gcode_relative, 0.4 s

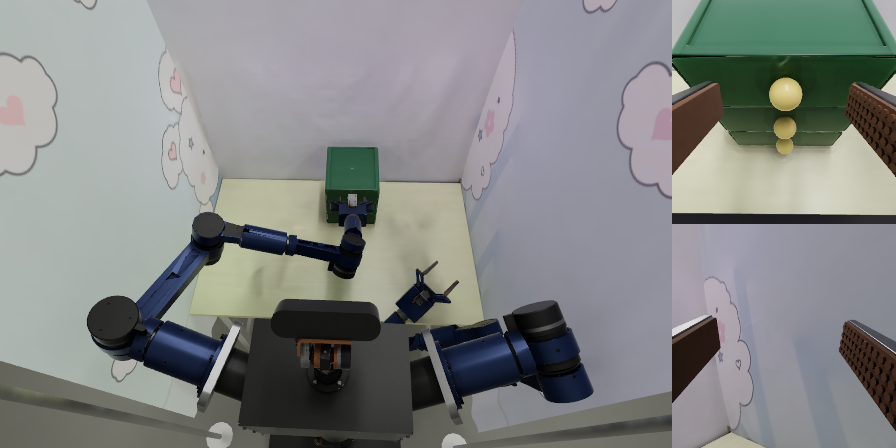R 312 -329 219, 55 -66 51, -65 -72 -23, 74. L 559 -38 227, 82 1 -58, 1 -100 0, 74. Camera -187 -29 1282, 52 3 -85, 4 -100 -1

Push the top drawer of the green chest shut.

T1 G91 G1 X0.0 Y0.0 Z0.0 A0.0 B0.0 C0.0 S75.4
T2 G91 G1 X-57.2 Y-1.7 Z71.0 A0.0 B0.0 C0.0 S75.1
